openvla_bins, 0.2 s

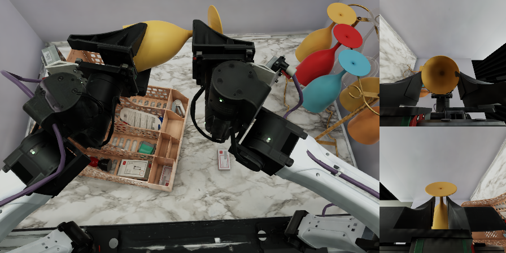R 22 -172 454, 3 -91 41, 2 41 91, 28. L -90 -146 449, 20 -89 40, 1 -41 -91, 84. Camera 797, -1 -40 -92

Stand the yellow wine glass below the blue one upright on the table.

128 145 121 128 129 128 84 128 128 128 128 128 128 126
